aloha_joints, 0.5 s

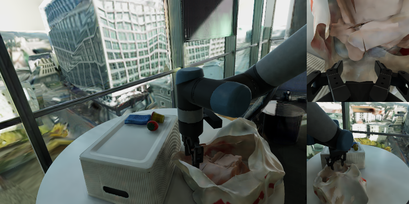R joints -183 -76 119 -133 -90 113, 497 110 108, 1 0 -100, -90 43 -1, 62. Camera 169 431 491, 80 -49 -34, -55 -83 -11
[-3.191, -1.335, 2.074, -2.316, -1.569, 1.965, 0.73]

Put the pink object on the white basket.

[-3.197, -1.209, 2.114, -2.473, -1.573, 1.966, 0.73]
